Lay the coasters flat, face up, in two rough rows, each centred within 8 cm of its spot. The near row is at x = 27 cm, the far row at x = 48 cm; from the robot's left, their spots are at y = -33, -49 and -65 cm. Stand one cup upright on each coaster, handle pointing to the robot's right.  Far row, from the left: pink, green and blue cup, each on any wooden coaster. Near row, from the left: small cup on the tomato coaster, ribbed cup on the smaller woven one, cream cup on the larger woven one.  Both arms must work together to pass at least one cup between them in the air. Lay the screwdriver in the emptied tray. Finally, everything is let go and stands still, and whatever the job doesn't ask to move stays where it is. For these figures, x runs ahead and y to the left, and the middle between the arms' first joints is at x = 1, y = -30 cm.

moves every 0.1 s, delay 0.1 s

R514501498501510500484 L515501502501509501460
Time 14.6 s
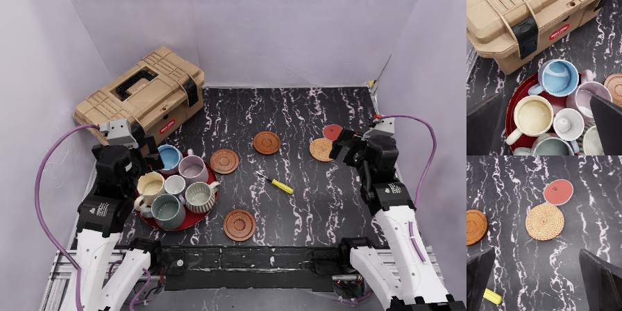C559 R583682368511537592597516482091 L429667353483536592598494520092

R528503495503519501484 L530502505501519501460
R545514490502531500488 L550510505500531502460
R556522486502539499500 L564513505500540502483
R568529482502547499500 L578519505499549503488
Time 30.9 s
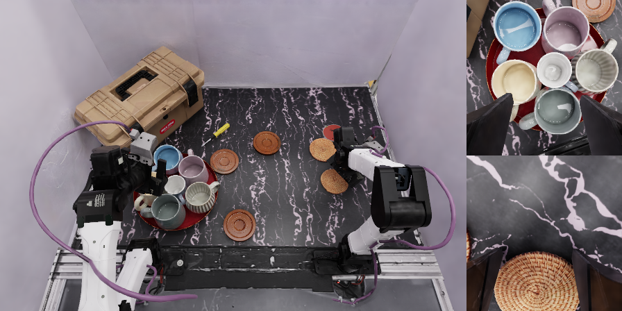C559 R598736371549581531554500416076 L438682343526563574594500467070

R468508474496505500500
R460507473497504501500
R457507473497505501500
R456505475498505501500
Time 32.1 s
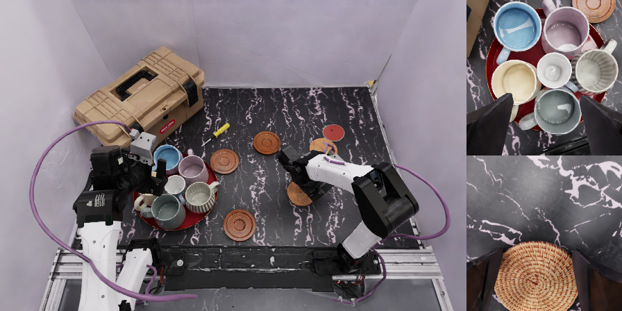C559 R564735358549580534555501417076 L438682343526562574594500467070

R503479497493496497500
R496462503492486498500
R485447507492476501500
R459439514496461504500
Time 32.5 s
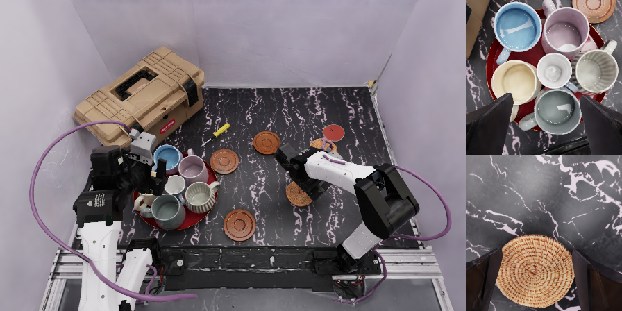C559 R562729358548581534561497420076 L438682343526562574594500467070

R439440518498450505500
R426448517499441502500
R421454517499438500500
R428458523501438500500
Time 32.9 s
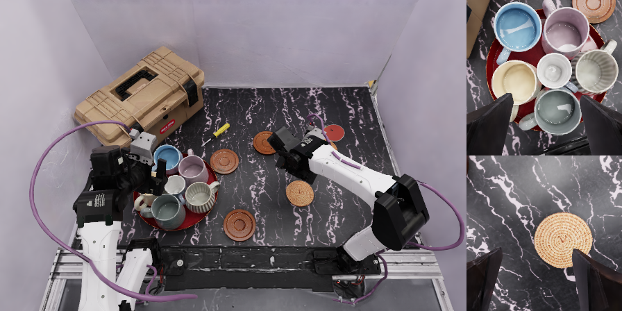C559 R546711363525582551589501455076 L438682343526562574594500467070

R433461530502439500500
R438473537503438500500
R440482540504436500500
R446494545505435500500
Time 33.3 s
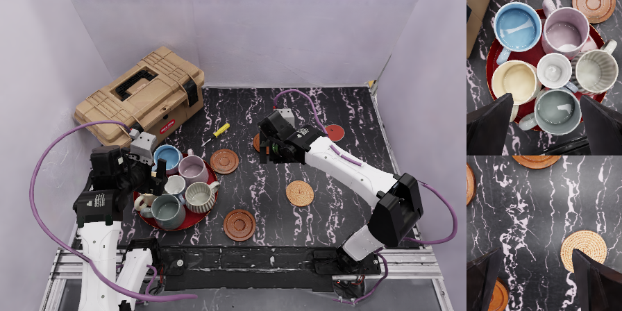C559 R529700370494582557599500510076 L438682343526562574594500467070

R451500550506434501500
R459513550504434502500
R467524547500433502500
R471530549500435503500
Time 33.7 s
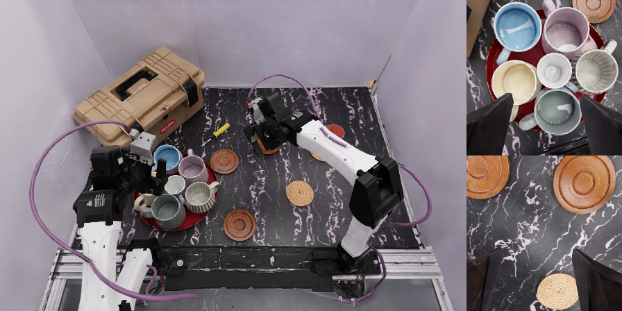C559 R520704383467584543578499562076 L438682343526562574594500467070

R473532551500436505500
R474536548501443506500
R476539543501449507500
R479542532502463507500
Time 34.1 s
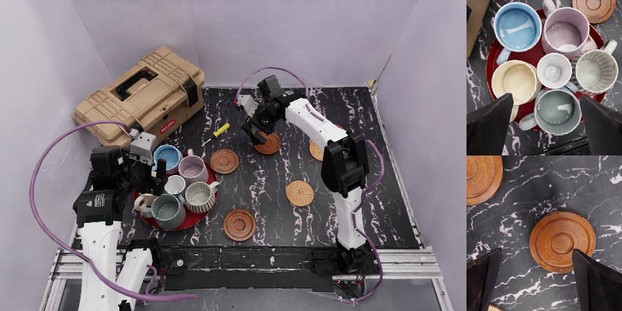C559 R514716402450584520536499593076 L438682343526562574594500467070

R481543524503474507500
R487538505499486505500
R489529497497494503500
R490515498498497504500
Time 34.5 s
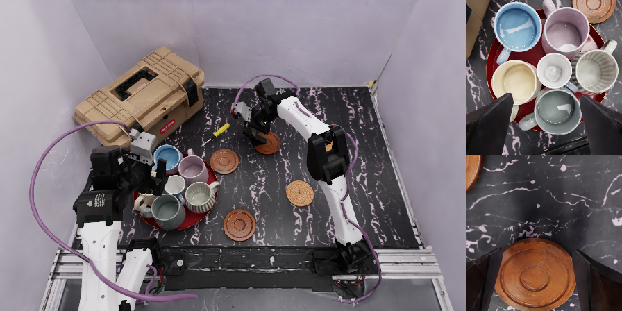C559 R512729408447584508514499599076 L438682343526562574594500467070

R490511498498498504500
R491507500499498504500
R491507500499498504500
R492507500499498504500
R492507500499498504500
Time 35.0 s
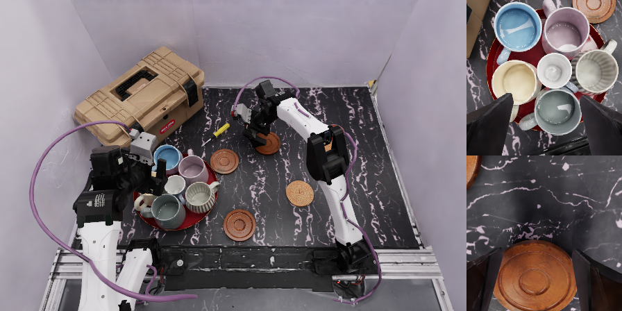C559 R512731408447584508513499599076 L438682343526562574594500467070

R492507499498499504500
R493506498498499503500
R495505498
R497503498
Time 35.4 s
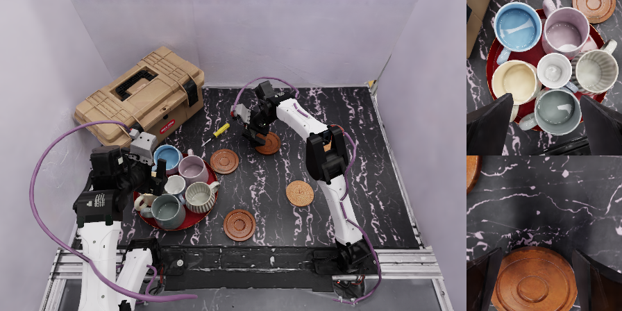C559 R511732409445583507512500599076 L438682343526562574594500467070

hold
hold
hold
hold
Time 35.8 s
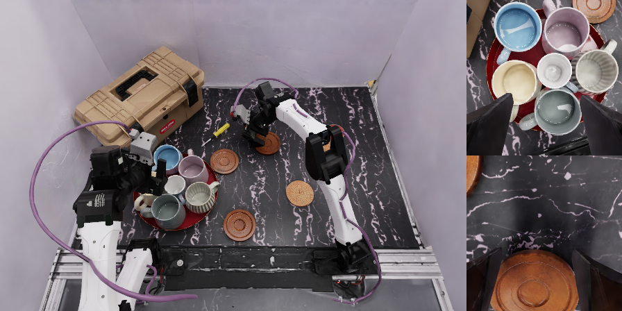C559 R510733408444583506512501599076 L438682343526562574594500467070

R499499503502500503509
R499498508504500507509
R501501507504499508507
R503497508506499508500
R510497504504498505500
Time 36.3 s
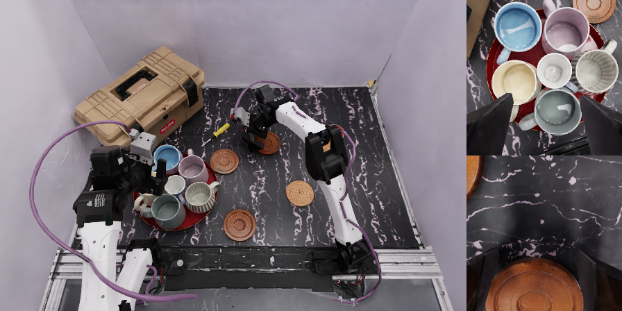C559 R509736408440580506510501599084 L438682343526562574594500467070

R518498499502498502500
R529498500499499499500
R539499501497500497500
R551499506497501496500
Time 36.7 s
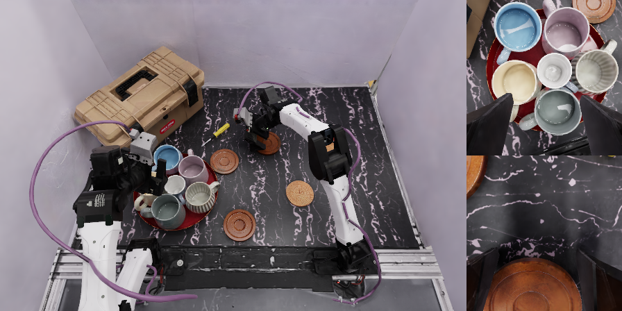C559 R510736408435576505507499600084 L438682343526562574594500467070

R558498510498501496500
R560498513498501496500
R559497514498501495500
R550497514499501496500
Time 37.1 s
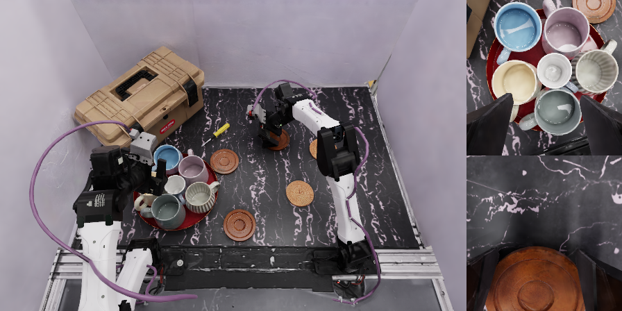C559 R524735412436576505509501600084 L438682343526562574594500467070

R540498511
R529497506
R523497503498499498500
R508487497496501498500
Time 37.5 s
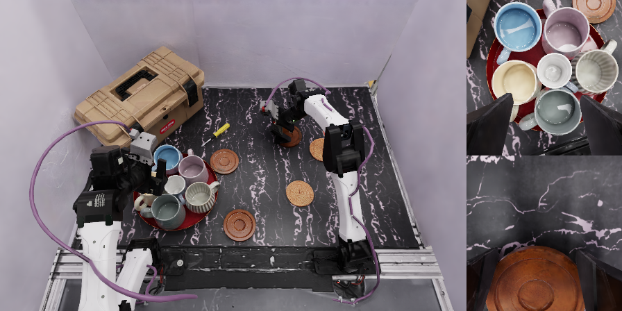C559 R535736416437578506510501599084 L438682343526562574594500467070

R495477490493502498500
R490459493495504495500
R489445498497507493500
R481440498501513492500
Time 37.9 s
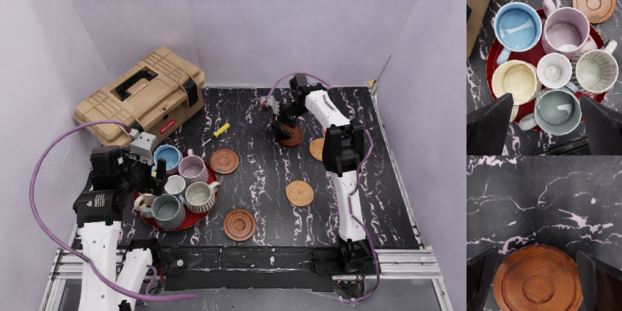C559 R534729417438578506511502599084 L438682343526562574594500467070

R478444494503520492500
R479464464499531489500
R479466445500539488500
R481469427501545486500
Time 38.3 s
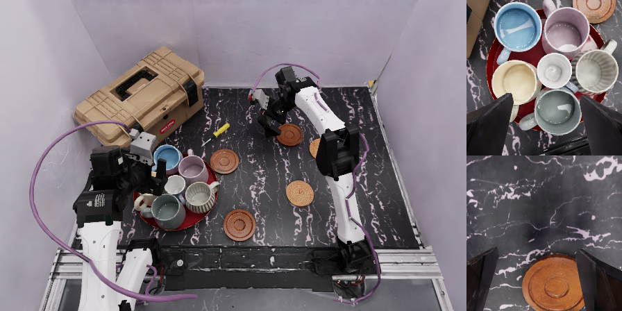C559 R525721409447584509525505597084 L438682343526562574594500467070

R480467429505547487500
R487481425501549485500
R495496417494551483500
R497502416491551483500
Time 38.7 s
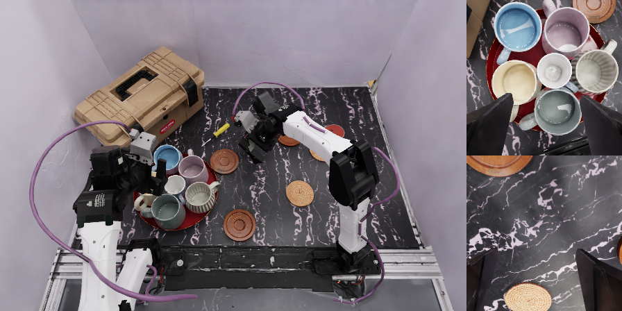C559 R516716378466592519556504583084 L438682343526562574594500467070

R496502416491551484500
R495500416491551485500
R494499416492551487500
R490497413488550489500
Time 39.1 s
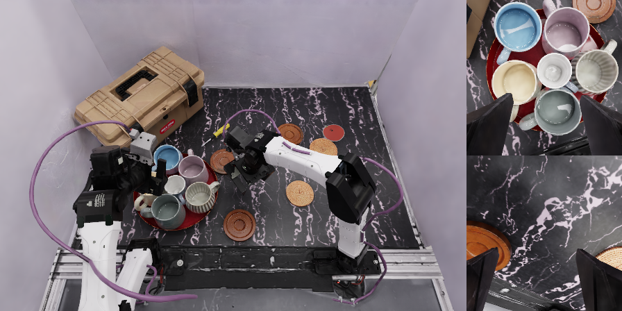C559 R509721349487598514583503556084 L438682343526562574594500467070

R486497409485549492500
R480501420487544497500
R474509429488540501500
R482521453493529501500
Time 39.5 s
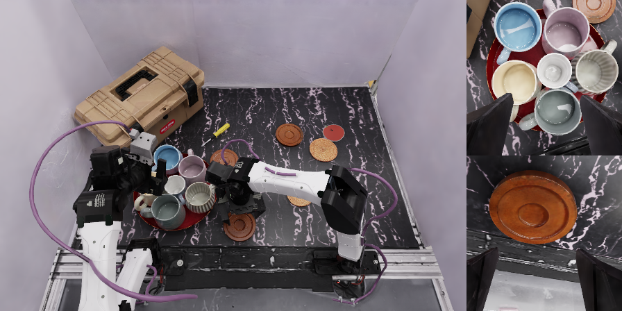C559 R501723321497600502598503521084 L438682343526562574594500467070

R487529473497521502500
R500529495501512499500
R511526507503507495500
R510516512504504495500
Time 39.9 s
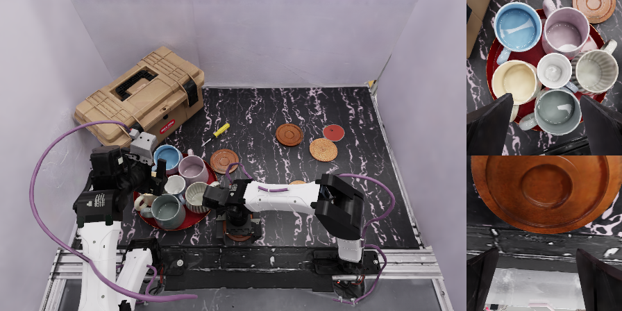C559 R499732308497600496600503505084 L438682343526562574594500467070

R508508512504503496500
R506503512505503497500
R507502512505502497500
R508502511504502496500
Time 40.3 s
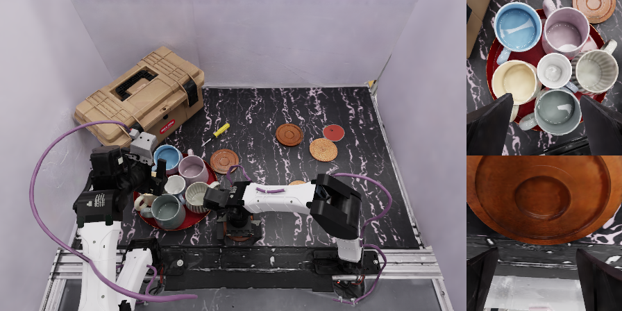C559 R499734308498600496600503504084 L438682343526562574594500467070

R508501511504502496500
R508501510504502496500
R507501507503502497500
R506500503502501497500
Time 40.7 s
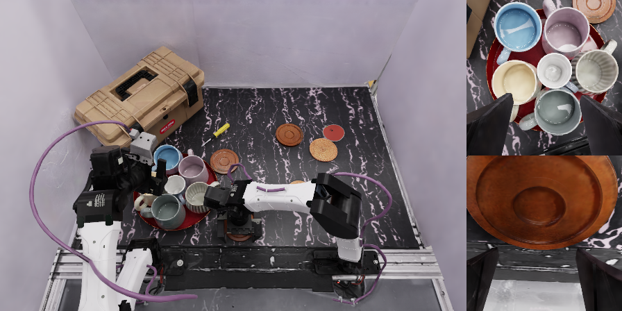C559 R499734311498600498600502503084 L438682343526562574594500467070

R504500501
R504500499
hold
hold
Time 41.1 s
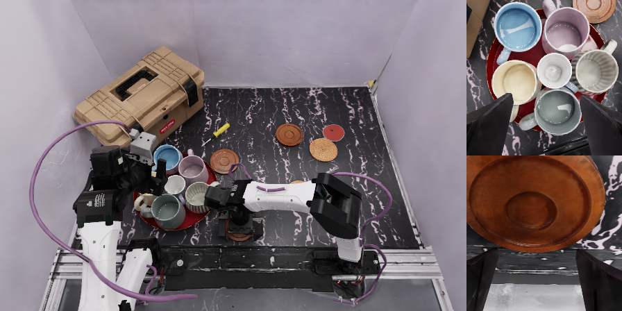C559 R501735312501600500600499502084 L438682343526562574594500467070

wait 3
R496504503500499501500
R493509506500497502500
R494510512501496502500
R494508519501496503500
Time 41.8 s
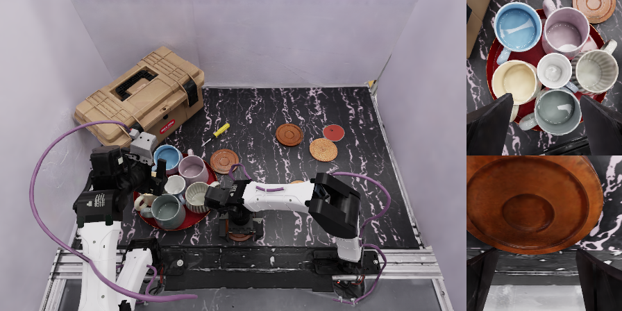C559 R501736312502600499600498502084 L438682343526562574595500467070

R500503529501494504500
R506501536502493504500
R508497541502492504500
R508496543503491504500
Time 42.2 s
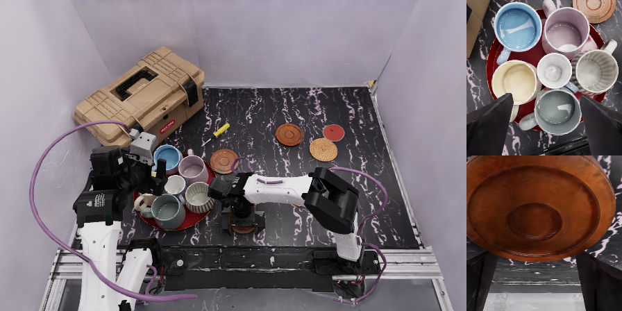C559 R503737319502600499600498503084 L438682343526562574595500467070

R509496542503490504500
R510495542502490503500
R511495542502490503500
R514495542501489502500
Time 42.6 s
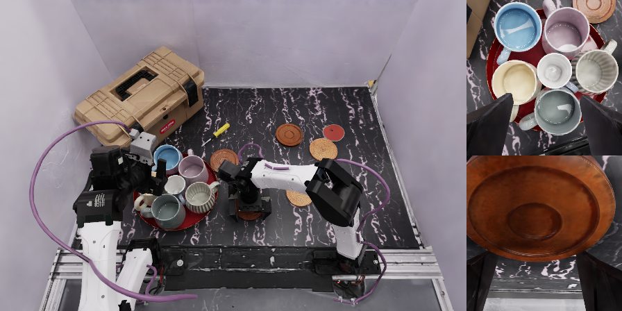C559 R509737331501600499600499506084 L438682343526562574595500467070

R517496539500489500500
R519495537500488499500
R517495537500488500500
R516495538500488500500
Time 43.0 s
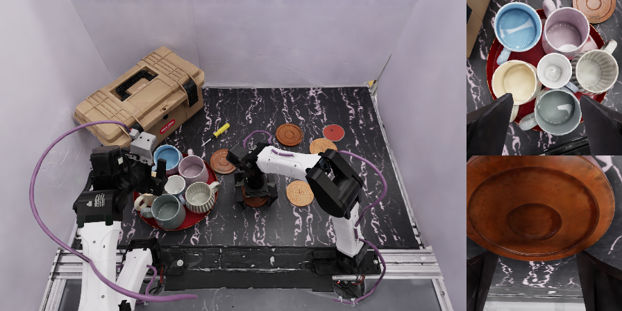C559 R515737342502600498599498511085 L438682343526562574595500467070

R514495540501488501500
R513495542501487501500
R513496542501487501500
R512496542501486501500
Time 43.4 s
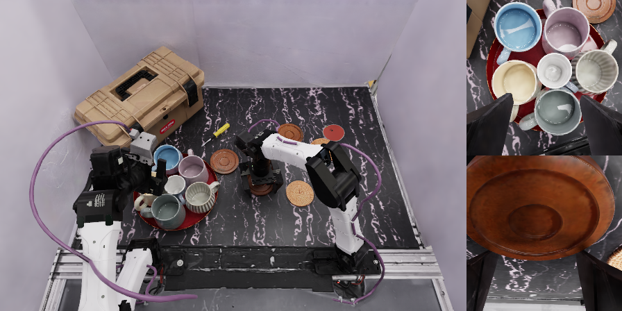C559 R520737354503600497598498518085 L438682343526562574595500467070

R511496544502486501500
R511496545503486501500
R506497553508485502500
R502497561514485504500
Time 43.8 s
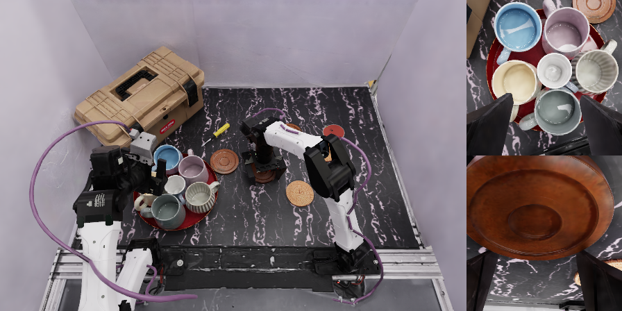C559 R524737367502600497596498526085 L438682343526562574595500467070

R499496561517484505500
R497494561519484506500
R493492561520484508500
R489491562520485509500
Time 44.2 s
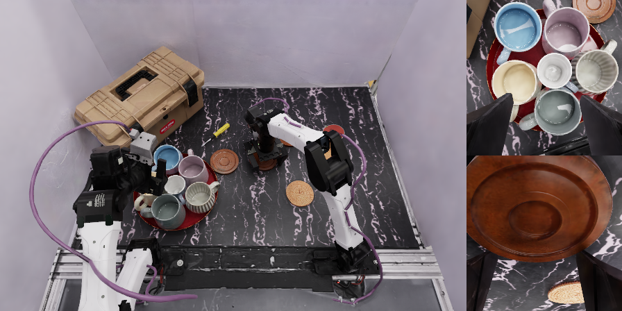C559 R526737380500600506593498537085 L438682343526562574595500467070

R484490562520486510500
R480490561520486511500
R476489559520488512500
R472488557521489513500
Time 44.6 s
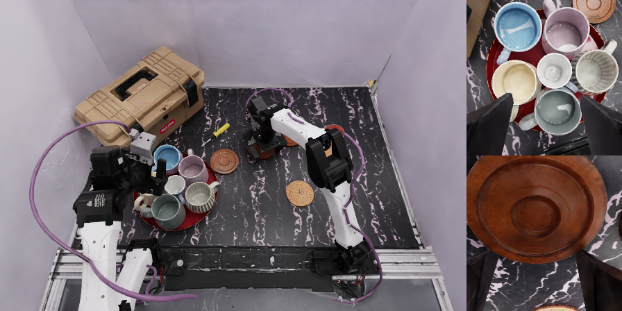C559 R525737393493598519589498546085 L438682343526562574595500467070

R470488554520491514500
R469487550518492514500
R472485541515493512500
R476482533513494510500
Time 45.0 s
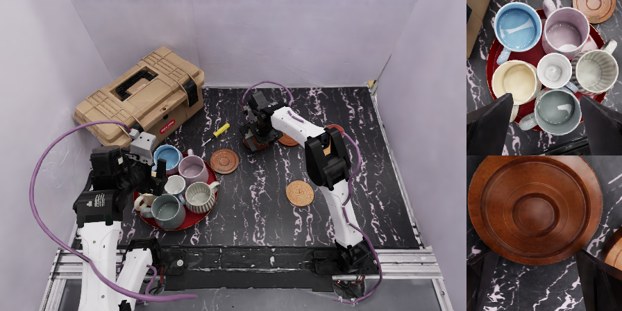C559 R521737403485594529586498550085 L438682343526562574595500467070

R486475515508495507500
R494469502504495504500
R498455496503496504500
R500440493504496505500
